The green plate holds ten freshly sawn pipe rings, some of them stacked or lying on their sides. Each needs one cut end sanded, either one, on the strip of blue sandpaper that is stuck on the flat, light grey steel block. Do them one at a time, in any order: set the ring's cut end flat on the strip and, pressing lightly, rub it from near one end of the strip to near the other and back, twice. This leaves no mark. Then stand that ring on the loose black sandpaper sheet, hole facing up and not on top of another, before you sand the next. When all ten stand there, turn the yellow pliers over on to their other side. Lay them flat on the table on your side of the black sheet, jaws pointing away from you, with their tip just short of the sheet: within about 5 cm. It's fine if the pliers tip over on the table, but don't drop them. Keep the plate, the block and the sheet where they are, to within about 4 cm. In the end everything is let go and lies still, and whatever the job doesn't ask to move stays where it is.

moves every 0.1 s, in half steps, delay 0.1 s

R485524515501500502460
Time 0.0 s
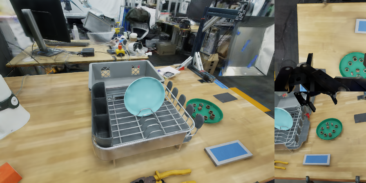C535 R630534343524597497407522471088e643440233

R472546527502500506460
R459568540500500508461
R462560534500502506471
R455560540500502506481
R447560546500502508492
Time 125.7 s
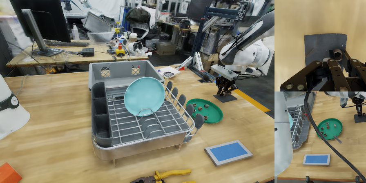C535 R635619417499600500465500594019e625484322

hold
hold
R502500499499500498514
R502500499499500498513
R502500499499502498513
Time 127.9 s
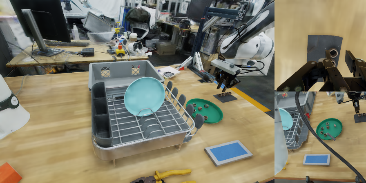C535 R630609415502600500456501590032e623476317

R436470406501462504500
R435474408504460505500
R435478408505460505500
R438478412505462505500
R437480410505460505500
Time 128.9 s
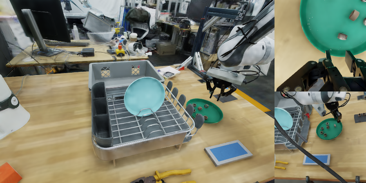C535 R607607388503600497423504563032e618463304

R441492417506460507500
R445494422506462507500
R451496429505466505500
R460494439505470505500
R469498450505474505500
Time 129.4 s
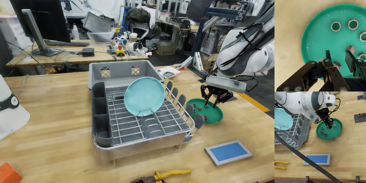C535 R596609375503600498411504545032e616460300

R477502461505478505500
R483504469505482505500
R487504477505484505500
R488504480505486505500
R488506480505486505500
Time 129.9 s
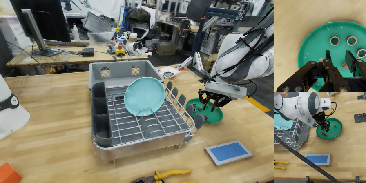C535 R593611371503600498408503539032e615459299

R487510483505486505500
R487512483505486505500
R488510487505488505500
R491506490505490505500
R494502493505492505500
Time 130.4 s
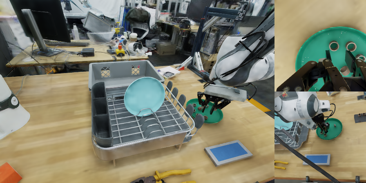C535 R591613369502600498406503535032e614460299

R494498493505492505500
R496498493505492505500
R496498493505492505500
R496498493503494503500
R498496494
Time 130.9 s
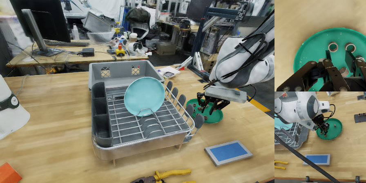C535 R591613369502600499405502533032e614460299

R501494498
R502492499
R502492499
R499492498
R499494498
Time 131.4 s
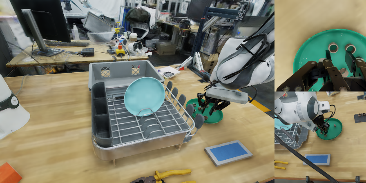C535 R591613369501600500405501531032e615460299

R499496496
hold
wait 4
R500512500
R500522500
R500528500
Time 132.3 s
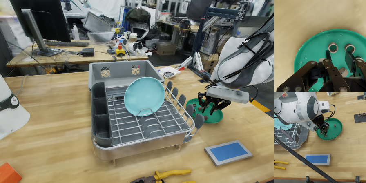C535 R591613368501600500405500531032e615459298

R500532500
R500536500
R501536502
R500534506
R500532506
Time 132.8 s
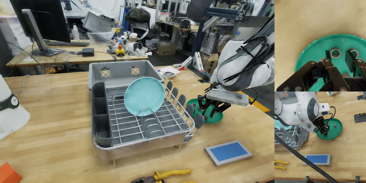C535 R591615366501600499405502531032e615460299

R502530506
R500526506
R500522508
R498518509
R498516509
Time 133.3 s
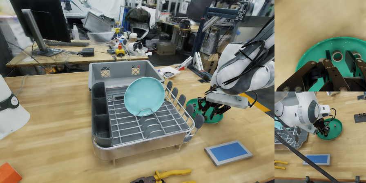C535 R592617366501600498405502532032e614461301

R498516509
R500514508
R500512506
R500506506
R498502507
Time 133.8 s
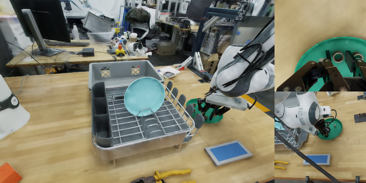C535 R592619366501600500405501532032e614462302

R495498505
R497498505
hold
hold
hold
